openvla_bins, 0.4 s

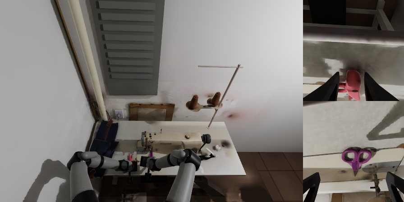R -7 445 1152, 4 32 94, -99 -12 8, 88. L -155 493 1184, -5 42 91, -100 2 -6, 34. Camera 1207, 3 -71 -71

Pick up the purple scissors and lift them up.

128 131 146 137 130 128 255 126 117 112 124 125 126 99
